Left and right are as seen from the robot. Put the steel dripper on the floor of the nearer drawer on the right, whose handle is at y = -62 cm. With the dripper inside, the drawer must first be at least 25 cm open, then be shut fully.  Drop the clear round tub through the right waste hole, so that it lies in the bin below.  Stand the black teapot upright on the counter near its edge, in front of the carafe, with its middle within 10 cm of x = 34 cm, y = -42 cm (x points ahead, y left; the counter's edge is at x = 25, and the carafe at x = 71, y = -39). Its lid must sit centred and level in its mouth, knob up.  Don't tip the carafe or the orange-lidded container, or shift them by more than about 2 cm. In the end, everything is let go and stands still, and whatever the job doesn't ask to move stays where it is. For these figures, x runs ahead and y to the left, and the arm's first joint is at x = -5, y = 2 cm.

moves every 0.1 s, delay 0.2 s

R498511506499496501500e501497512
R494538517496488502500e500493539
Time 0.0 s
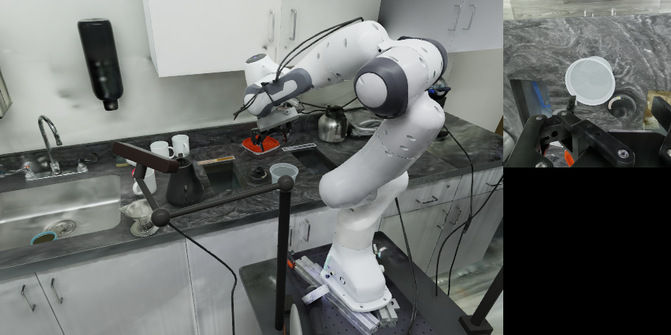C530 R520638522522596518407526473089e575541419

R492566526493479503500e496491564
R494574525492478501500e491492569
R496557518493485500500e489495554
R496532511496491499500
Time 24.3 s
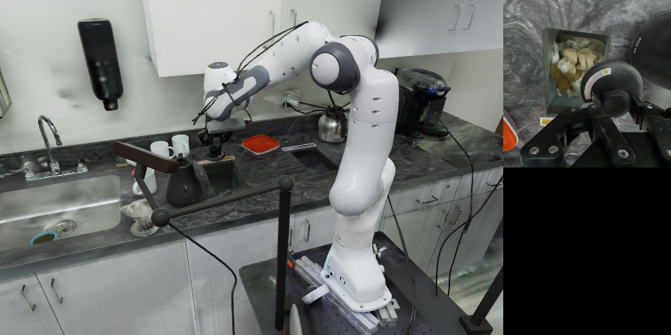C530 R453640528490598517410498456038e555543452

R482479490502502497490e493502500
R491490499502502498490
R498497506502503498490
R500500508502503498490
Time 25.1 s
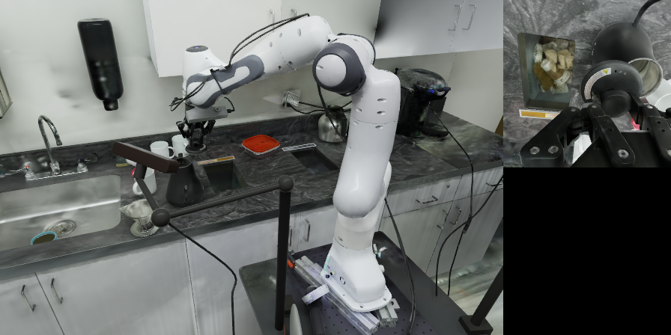C530 R447633522490598517411499455038e554542450

R498501505
R498501502
hold
hold
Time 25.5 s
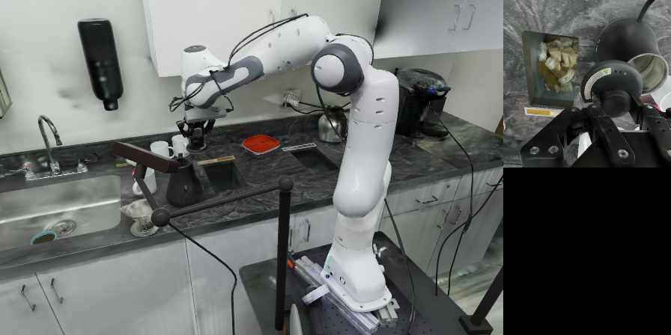C530 R447633523492598519410501457038e553543451

hold
hold
hold
hold
hold
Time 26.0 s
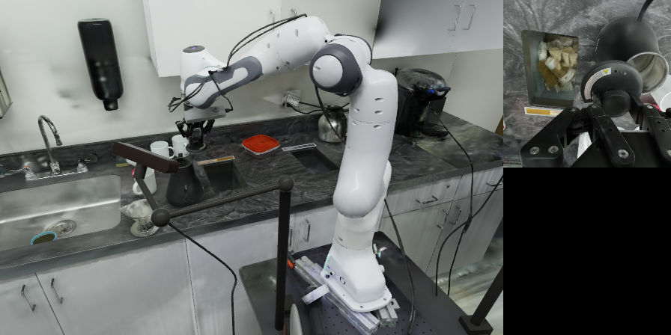C530 R447633523492598519410501457038e553543451

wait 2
R496502498
R491503496
R479508491
R469513489
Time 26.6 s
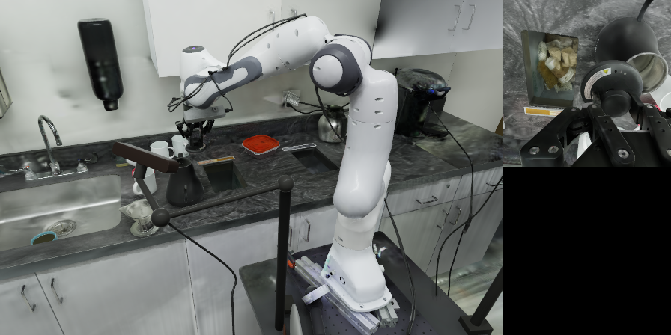C530 R446633522492598519410501457038e552543451

R471513491
R471515493
R473515495
R475514496
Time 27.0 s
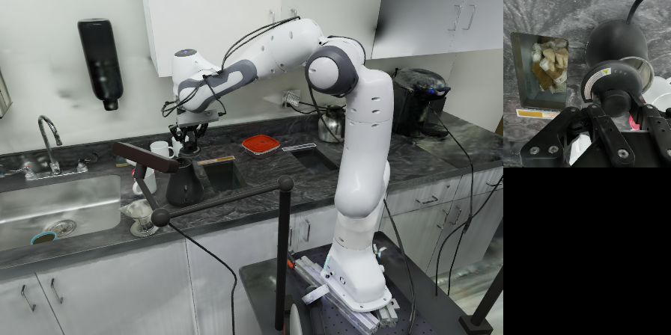C530 R440636519493598519410501457038e549545452

R479511498
R484511499
R488511501
R490512501
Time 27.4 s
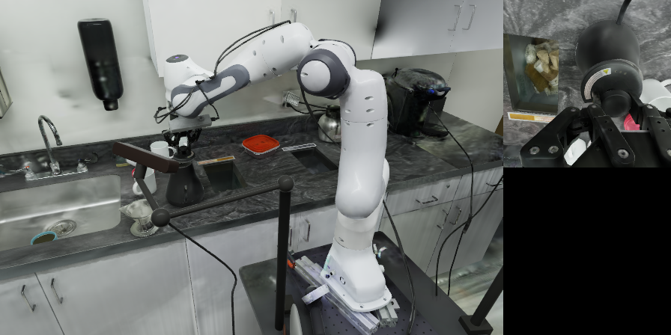C530 R435640517494598518410502457038e545546454

R490510501
R490510501
R491510501
R491510501
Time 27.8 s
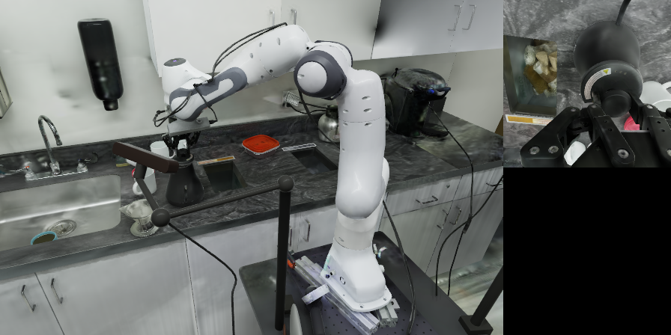C530 R435642517494598518410503457038e543547454

R492510501
R493509501
R493508501
R493508501
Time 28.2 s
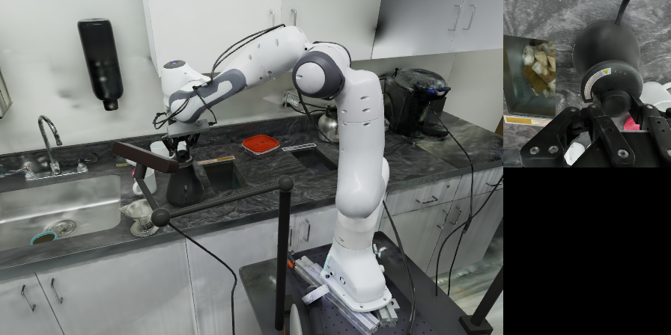C530 R434643517494598518410503457038e542548455

R494508500
R494508500
R494508500
R495508500
R498507500
R501503500
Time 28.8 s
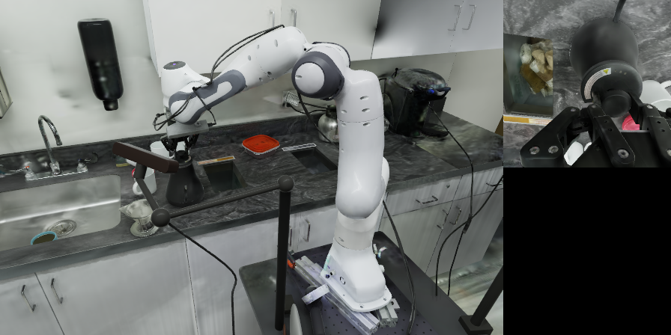C530 R432645517492598519410501457038e542548455

R502500500
R502500500
R502500500
R502500500
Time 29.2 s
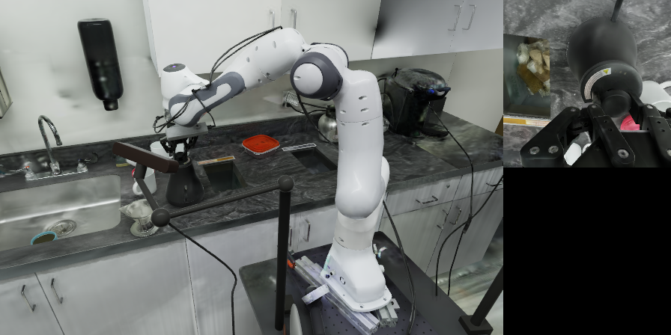C530 R432645517492598519410501457038e542548455

R502500500
R502500500
R502500500
R502500500
R502500499
R502500499
R502500499500500500540
R502500499500500500540
R502500499499500500540
